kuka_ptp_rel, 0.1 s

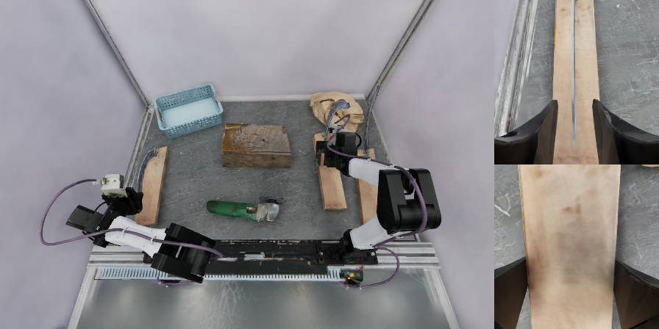R joints 2 92 42 3 2 2, 372 -293 38, 69 0 -73, -1 -100 -1, 81. L joints 73 45 25 -32 59 48, 181 436 129, 92 5 -40, 5 -100 0, 35. Camera -113 13 855, 49 3 -87, 1 -100 -3

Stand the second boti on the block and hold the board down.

R: PTP_REL {A1 0.15, A2 0.63, A3 -0.55, A4 0.88, A5 0.09, A6 -0.08}
R: GRIP(39.8)
L: GRIP(34.3)
